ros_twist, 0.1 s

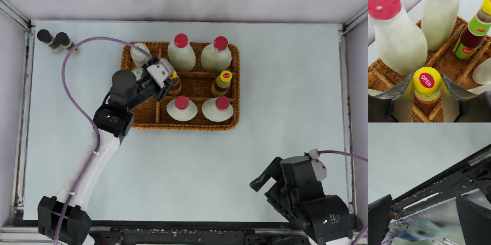R 197 -220 222, 11 4 -99, -65 -75 -11, 84. L 530 40 185, 61 -72 -34, -76 -65 0, 31. Camera 302 1 1008, 11 0 -99, 1 -100 0

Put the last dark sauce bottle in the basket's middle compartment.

right_twist: {linear: {x: 0.000, y: 0.000, z: 0.000}, angular: {x: 0.00, y: 0.00, z: 0.00}}
right_gripper: {position: 0.085}
left_twist: {linear: {x: 0.004, y: -0.001, z: 0.002}, angular: {x: 0.00, y: 0.00, z: 0.00}}
left_gripper: {position: 0.055}
